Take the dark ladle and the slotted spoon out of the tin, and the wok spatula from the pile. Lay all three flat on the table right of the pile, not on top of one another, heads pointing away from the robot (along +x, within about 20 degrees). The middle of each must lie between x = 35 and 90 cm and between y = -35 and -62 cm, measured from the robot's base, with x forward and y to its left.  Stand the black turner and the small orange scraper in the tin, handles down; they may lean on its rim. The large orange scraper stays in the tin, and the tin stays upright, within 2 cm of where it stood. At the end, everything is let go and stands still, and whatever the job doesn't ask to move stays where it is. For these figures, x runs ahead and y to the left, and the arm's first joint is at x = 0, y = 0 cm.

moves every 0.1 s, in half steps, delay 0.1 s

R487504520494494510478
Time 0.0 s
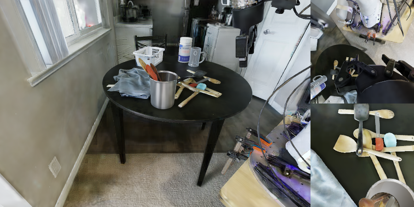C534 R581542372535594505445525421088e660453311

R475508541491490520478
R462512563483484530481
R454516575477480537491
R463514559481484528500
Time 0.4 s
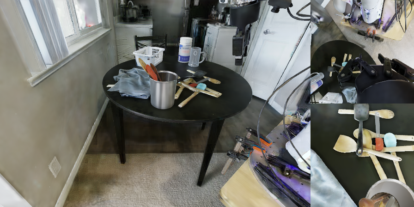C534 R577543379524597502447515416066e659452313

R459516559481484530500
R452514563479480533500
R459508551483484528500
R455508559481482530500
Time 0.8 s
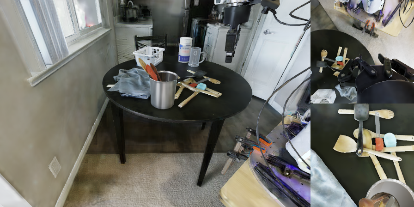C534 R572546388509599495453500412066e658450319

R448506565481480534500
R453504555485484528500
R452504563483484530500
R444506569481480532500
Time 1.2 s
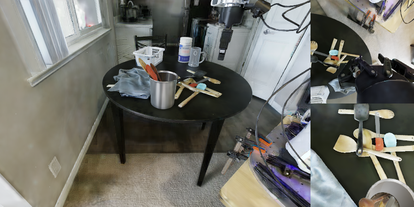C534 R568547396497599488460488409066e655449324

R451504557485484528500
R448506565483482530500
R442508571481480534500
R447504559485482528500
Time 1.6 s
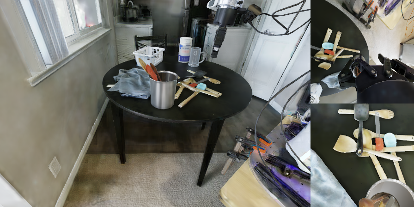C534 R562548405482596478472473408066e649448333

R446506571485482530500
R442508575483480532500
R450504561485482528500
R452504567483480528500
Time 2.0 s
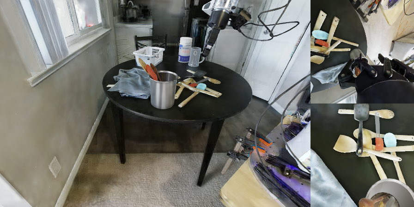C534 R556550414470590469484463408066e642448343

R448504571481478532500
R453500557483482526500
R452504567483480530500
R448504573481478534500
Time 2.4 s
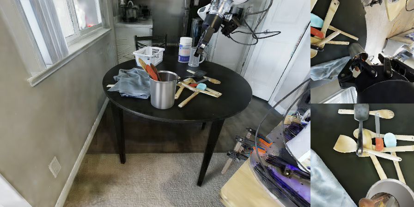C534 R551551421462584461495456410066e634450352

R456500563485482528500
R454506571483480530500
R446506575481478534500
R454502561483482530500
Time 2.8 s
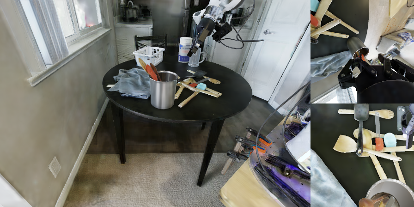C534 R545553429454574452509449414066e625455363

R450508569483480532500
R442510569481476536500
R428510572479474543500
R420516576477472547500
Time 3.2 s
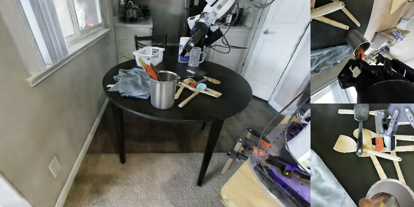C534 R538554437447562441524445420066e617464376

R412524562477472547500
R409526550477472543500
R423522536483476534500
R433516522487480530500
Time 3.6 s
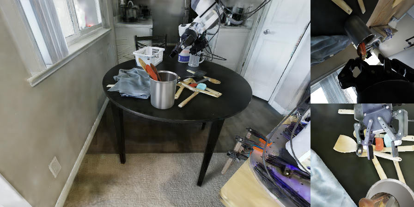C534 R525559444444541428545443432066e611483393

R442508511491484526500
R450500505493488522500
R460496503492490518500
R468494503494490516500
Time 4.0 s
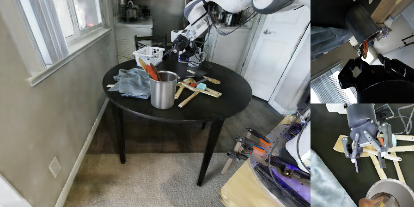C534 R517562444445534424554444436066e608495399

R476494503494492514500
R480494505494494514500
R482494504494494512500
R484494502494494512500
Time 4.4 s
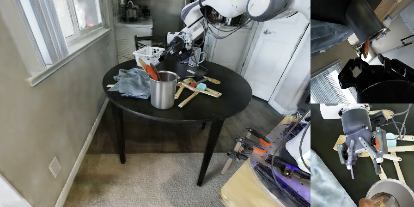C534 R513562444445531422557446438066e606499401

R484494502494494512500
R488492502494496510500
R494490504494496508500
R498488506496496508500
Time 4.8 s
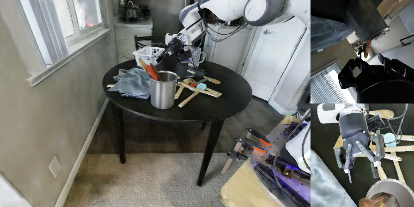C534 R511564443446528421560447440066e606503402

R502486506496498506500
R502486506496498506500
R502486504496498506500
R500490504496498504500
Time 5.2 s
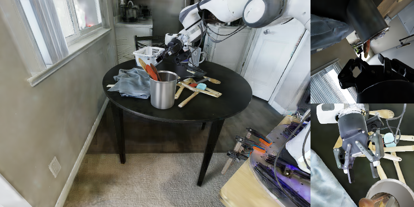C534 R511562444446527420561447441066e606505403

R500494502
hold
hold
hold
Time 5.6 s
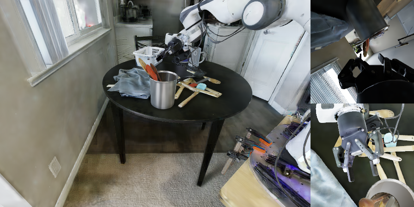C534 R511562444446525420562448442066e606506404

hold
hold
hold
hold
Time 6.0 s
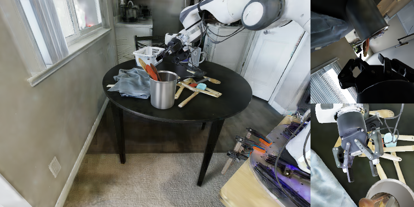C534 R511562444446525420562447442066e606506404

hold
R490512484
R479524469500502498500
R469534455
R463538449502506498500
R469532459504506500500
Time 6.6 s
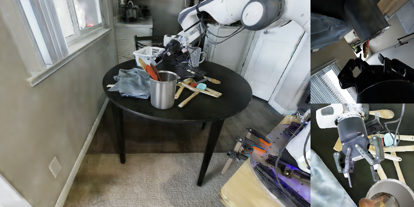C534 R508564440447524419562446443066e605506403

R475522463506506500500
R483512468506506502500
R485508472506506502500
R489508474506506502500
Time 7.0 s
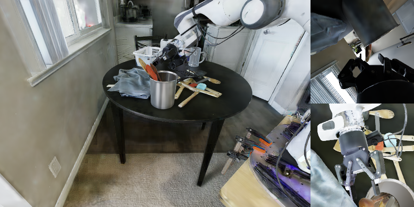C534 R504568435447524419561444444066e602505401

R489508476508504502500
R491508478508504502500
R491508480508504502500
R494508482508504502500
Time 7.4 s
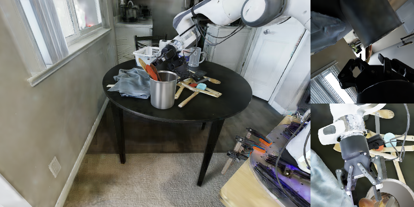C534 R502568433447524419561444444066e602504400

R494508484508504502500
R496508486508504502500
R496506486508504502500
R498506488508504502500
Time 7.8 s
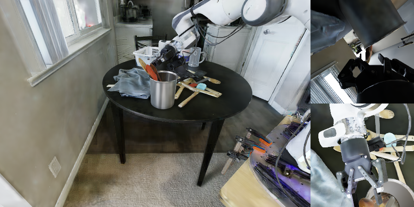C534 R501568431447524419561444444066e601503399

R498506490508504502500
R500506492508504502500
R500506492508504502500
R500506492506504502500
R500506494508504502500
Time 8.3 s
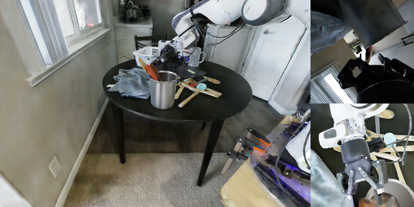C534 R501569431447524419561445443066e601502399

R502504492506504502500
R504506490
R506510490
R506512492
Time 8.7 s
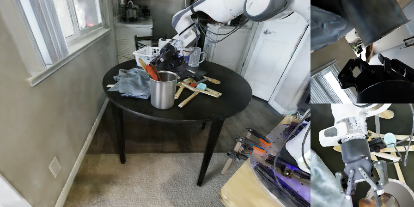C534 R500568430445526421561448440066e601499398

R506510496
R502506500
hold
R498498504
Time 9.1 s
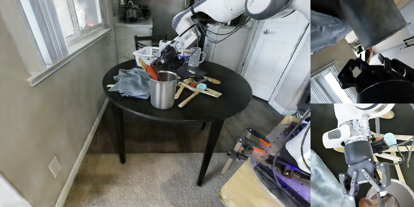C534 R501569429445526421560447441066e601498397

R498498506
R498498506
R498498504
R498498504
R498500504
R498500504
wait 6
R500502500498500500460
